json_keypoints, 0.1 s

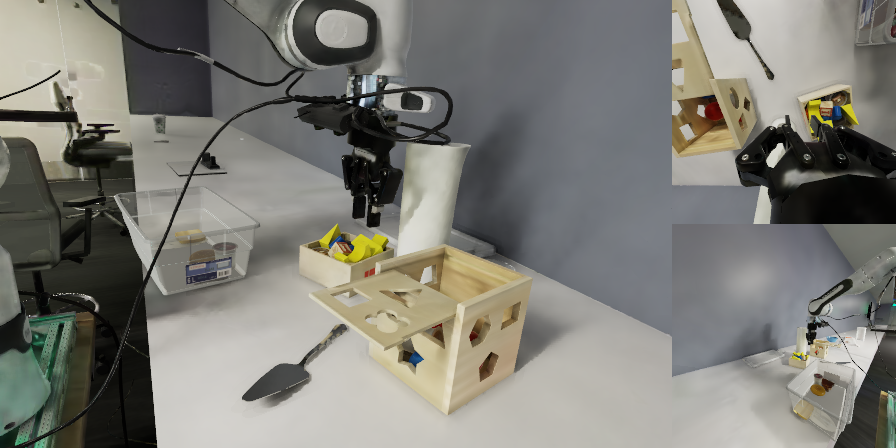R 543 -62 158, 0 2 -100, -6 100 2, 40. Camera 209 -628 359, 42 85 -31, 90 -43 5
{"arm": {"points": [543.6, -64.5, 278.4, 545.3, -92.3, 157.8, 541.6, -32.0, 159.0]}}

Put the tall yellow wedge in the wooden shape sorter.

{"arm": {"points": [547.5, -27.4, 270.3, 552.9, -56.9, 150.2, 541.7, 3.2, 150.5]}}
